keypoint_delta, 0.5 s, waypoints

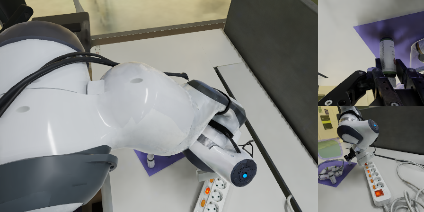R 134 721 446, -16 68 72, -98 -1 -20, 24. Camera 779, 0 78 62, 100 0 0

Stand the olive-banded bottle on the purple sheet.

R507511500482494501527495511
